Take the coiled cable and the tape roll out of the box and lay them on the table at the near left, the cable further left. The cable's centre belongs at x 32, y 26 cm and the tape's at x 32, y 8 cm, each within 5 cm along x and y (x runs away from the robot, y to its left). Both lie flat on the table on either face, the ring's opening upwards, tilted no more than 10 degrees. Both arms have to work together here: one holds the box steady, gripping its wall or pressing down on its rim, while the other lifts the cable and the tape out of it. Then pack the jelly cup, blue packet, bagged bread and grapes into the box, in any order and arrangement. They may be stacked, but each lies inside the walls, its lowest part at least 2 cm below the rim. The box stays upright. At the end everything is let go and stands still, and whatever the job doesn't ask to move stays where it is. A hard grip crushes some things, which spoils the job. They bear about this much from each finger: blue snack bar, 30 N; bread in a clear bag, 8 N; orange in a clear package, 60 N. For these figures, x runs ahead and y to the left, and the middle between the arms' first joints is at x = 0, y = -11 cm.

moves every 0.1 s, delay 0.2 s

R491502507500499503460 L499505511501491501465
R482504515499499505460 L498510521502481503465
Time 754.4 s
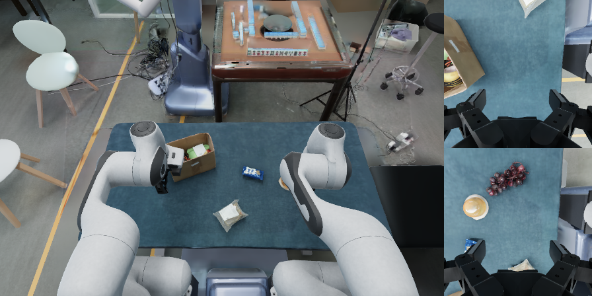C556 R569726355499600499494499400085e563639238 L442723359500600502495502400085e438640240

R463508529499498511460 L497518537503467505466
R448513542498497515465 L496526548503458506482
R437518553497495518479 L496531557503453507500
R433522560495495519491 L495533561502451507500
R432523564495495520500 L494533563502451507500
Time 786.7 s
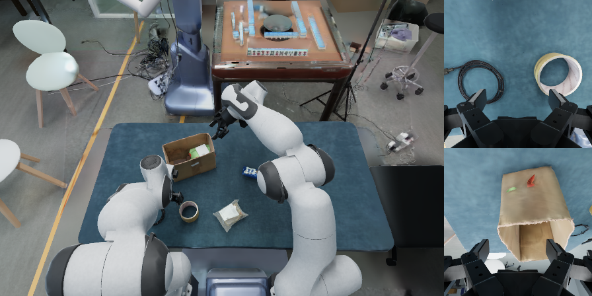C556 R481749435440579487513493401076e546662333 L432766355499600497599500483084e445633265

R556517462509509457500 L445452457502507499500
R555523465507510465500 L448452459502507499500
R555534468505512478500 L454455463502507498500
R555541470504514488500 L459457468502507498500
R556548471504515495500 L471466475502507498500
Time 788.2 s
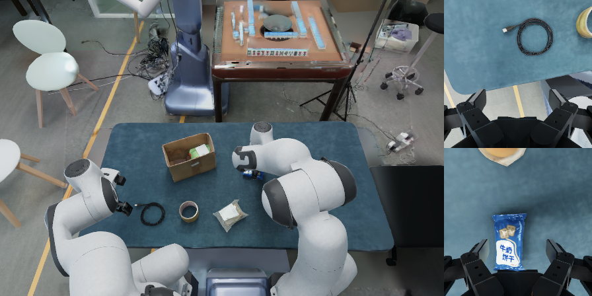C556 R534781400501600496471497404076e547644312 L394739334499600498597501477085e457643238

R492496510503501501500 L507499501
R493498508 L506502502
R494499506 L505504501
R494499505 L503504501
R495500504 L501503502
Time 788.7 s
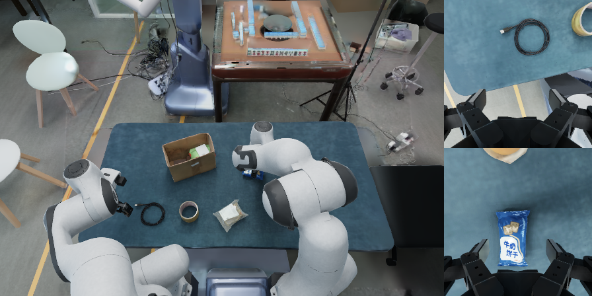C556 R534780402500600499470499405076e547643311 L395737334499600499597501474085e458645235

R496500503 L500501502
R498501503 L499500502
R499501502 L498500502
R500502501 L498500502
R501503500 L498500502
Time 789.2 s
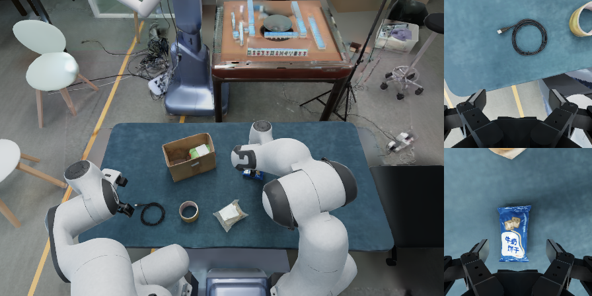C556 R532779403500600500470500405076e547643311 L396738334500600499597500474085e458645235

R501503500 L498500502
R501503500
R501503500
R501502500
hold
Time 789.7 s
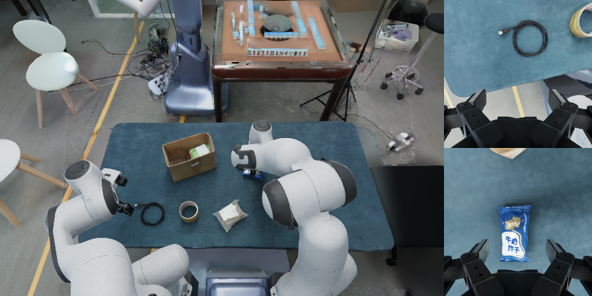C556 R532779403500600500470500405076e547644311 L396738334500600500597500474085e458645235

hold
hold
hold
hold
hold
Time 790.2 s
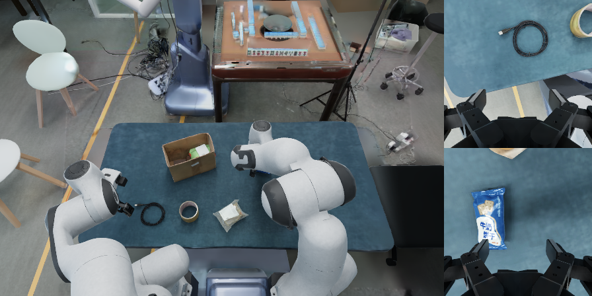C556 R532780403500600499470499405076e546644312 L396738334500600500597500474085e458645235

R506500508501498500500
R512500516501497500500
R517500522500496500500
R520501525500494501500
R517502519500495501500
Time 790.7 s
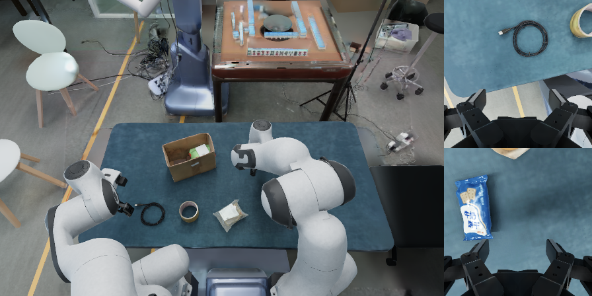C556 R533779405501600500470500405076e546644312 L396738334500600500597500474085e458645235

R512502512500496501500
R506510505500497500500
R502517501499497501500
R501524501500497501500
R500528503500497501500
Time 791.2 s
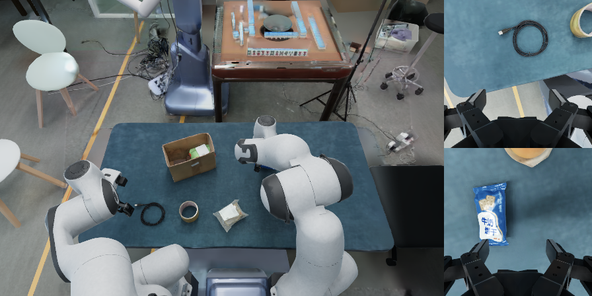C556 R538780409501600499472500404076e546647316 L396738334500600500597500474085e458645235

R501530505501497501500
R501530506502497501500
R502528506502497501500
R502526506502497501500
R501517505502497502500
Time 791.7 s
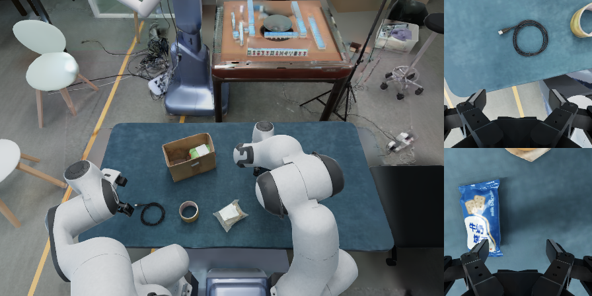C556 R537790409501600498472498404076e544650320 L396738334500600500597500474085e457644236

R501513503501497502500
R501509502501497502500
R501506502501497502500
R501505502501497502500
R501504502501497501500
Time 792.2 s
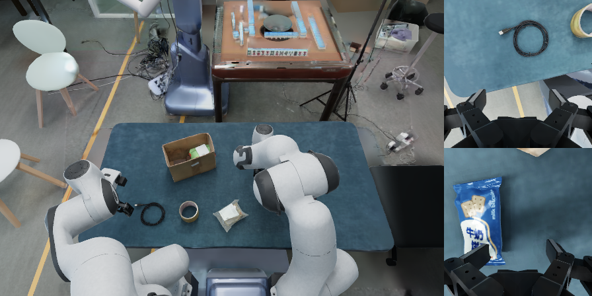C556 R538794409501600498472499404076e543653323 L396738334500600500597500474085e457644236

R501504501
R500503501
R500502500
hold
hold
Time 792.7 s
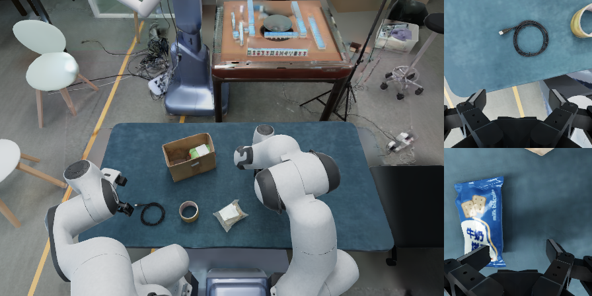C556 R538795410500600499474499403076e544653324 L396738334500600500597500474085e458644236

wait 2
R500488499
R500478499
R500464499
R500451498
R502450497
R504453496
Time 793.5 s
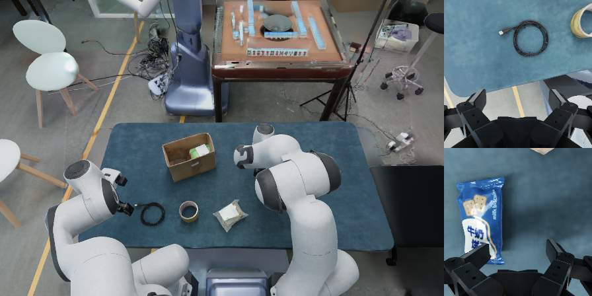C556 R537792411499600500475500403076e544653323 L396738334500600500597500474085e457644236

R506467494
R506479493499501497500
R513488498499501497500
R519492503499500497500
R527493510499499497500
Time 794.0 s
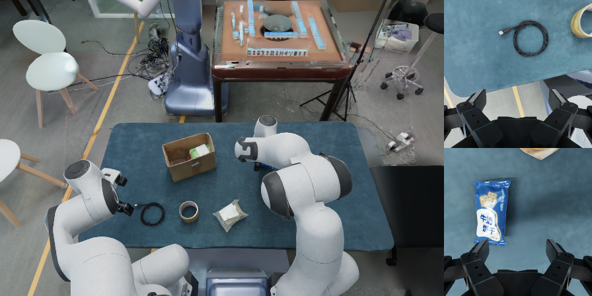C556 R536781412497600500476500403076e547648318 L396738334500600500597500475085e458644236

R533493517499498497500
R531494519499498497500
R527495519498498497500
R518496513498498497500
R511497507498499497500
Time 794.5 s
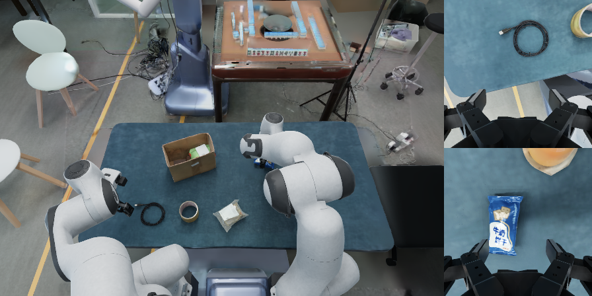C556 R544780416497600501477501403076e549648319 L396738334500600500597500475085e458644236

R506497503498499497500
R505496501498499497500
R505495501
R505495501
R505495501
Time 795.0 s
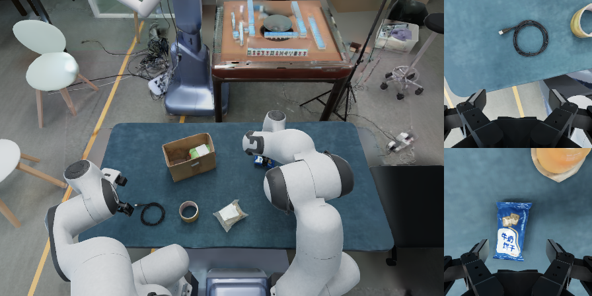C556 R546781418498600500477500403076e550650321 L396738334500600500597500475085e458644236

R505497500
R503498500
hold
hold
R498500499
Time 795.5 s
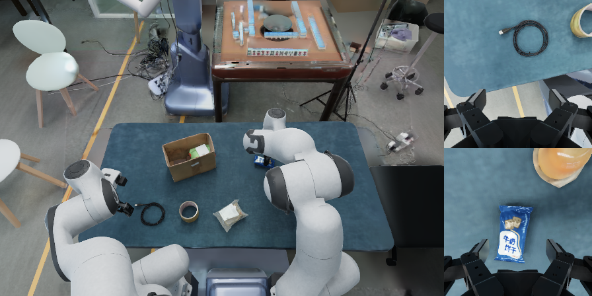C556 R548779419500600499479499402076e550650321 L396738334500600500597500475085e458644236

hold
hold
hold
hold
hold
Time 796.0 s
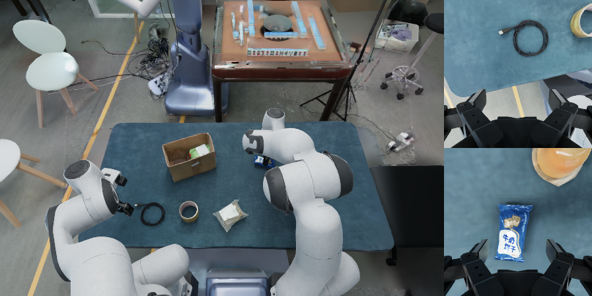C556 R547779418500600499478499402076e549650321 L396738334500600500597500475085e458644236

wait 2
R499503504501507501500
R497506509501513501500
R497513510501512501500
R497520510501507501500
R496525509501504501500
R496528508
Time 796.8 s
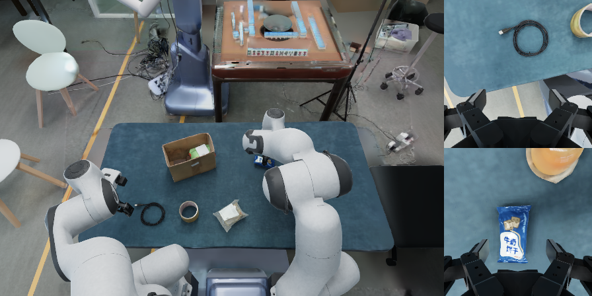C556 R548781419501600499469499405076e549650322 L396738334500600500597500475085e458644236

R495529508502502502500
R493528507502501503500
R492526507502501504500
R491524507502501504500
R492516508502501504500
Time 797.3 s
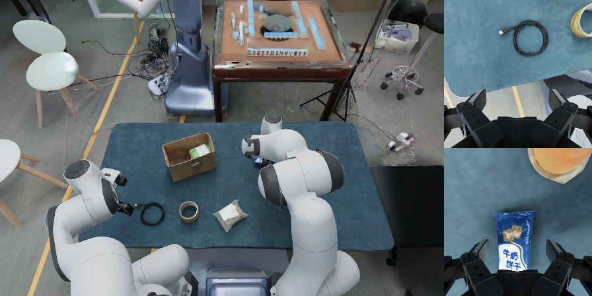C556 R549790419504600498468499405076e547655327 L396738334500600500597500475085e458644236

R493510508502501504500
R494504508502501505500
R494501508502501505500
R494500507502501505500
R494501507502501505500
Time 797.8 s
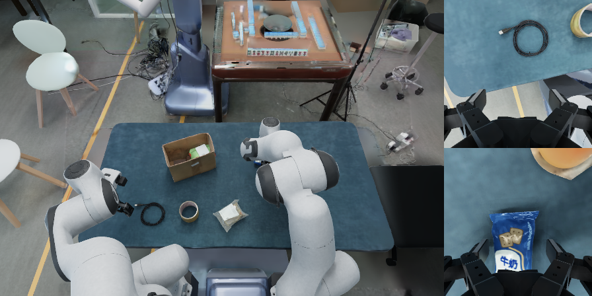C556 R548795419504600497468499405076e546658329 L396738334500600500597500475085e458644236

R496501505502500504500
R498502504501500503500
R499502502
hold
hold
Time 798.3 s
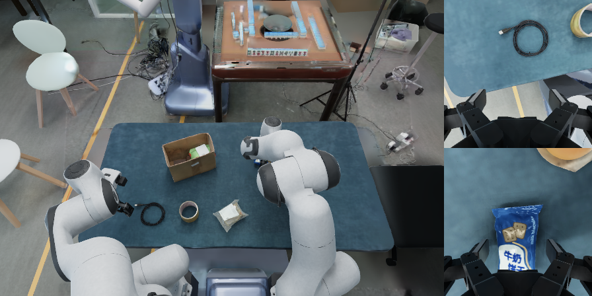C556 R547795421500600499466499406076e546658330 L396738334500600500597500475085e458644236

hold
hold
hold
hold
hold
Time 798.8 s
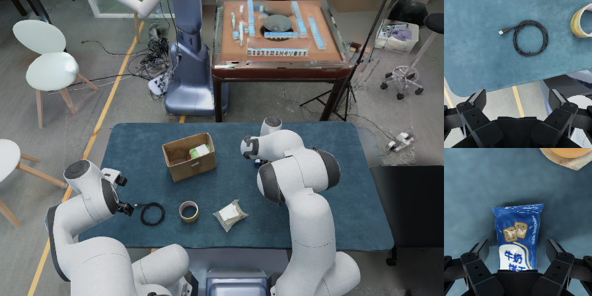C556 R547795421500600499467499406076e547658330 L396738334500600500597500475085e458644236

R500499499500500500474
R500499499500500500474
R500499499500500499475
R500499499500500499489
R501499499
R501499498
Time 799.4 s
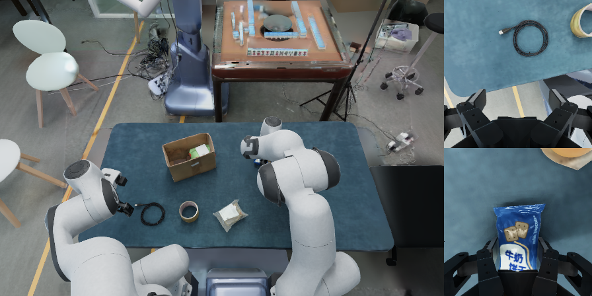C556 R547795421499600499467499406050e547658330 L396738334500600500597500475085e458644236

R501487498
R501475498
R495458498500496499500
R490442496500492500500
R475430493499478499500
R463424491499467499500
R453423489499458498500
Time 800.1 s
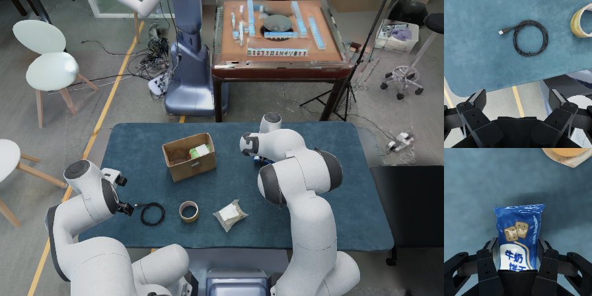C556 R544787423499600501471500404050e547655326 L396738334500600500597500475085e458644236

R447425489499455498500
R446430489500453497500
R447435490500453497500
R446445492501453498500
R445453493501453499500
